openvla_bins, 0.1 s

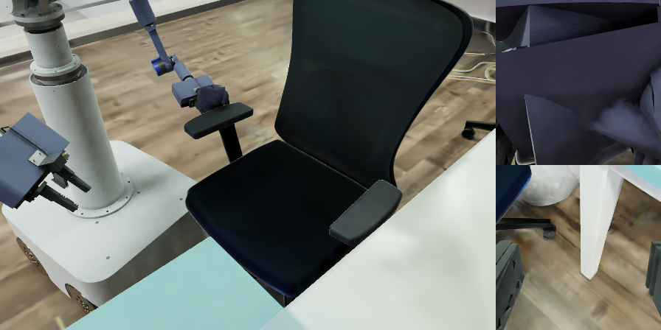R -301 54 681, 70 61 37, -15 63 -76, 41. L -145 -196 1397, 49 75 -44, -86 33 -39, 34. Camera 1353, 0 -77 -64

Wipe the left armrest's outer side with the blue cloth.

128 128 128 128 128 128 128 129 129 127 128 128 128 75
